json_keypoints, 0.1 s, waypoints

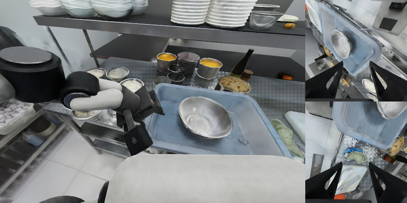R 182 -475 231, 37 8 -92, 91 17 38, 69. L 250 60 243, 17 -56 -81, -22 78 -58, 69. Base. Camera 64 60 506, 70 0 -72, 1 -100 1
{"right": {"points": [137.3, -484.2, 342.4, 141.5, -482.7, 214.4, 222.6, -467.5, 248.4]}, "left": {"points": [229.4, 126.7, 340.0, 240.2, 94.5, 216.5, 259.6, 24.7, 268.8]}, "base": [0.0, 0.0, 0.000]}

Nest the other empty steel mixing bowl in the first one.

{"done": true}
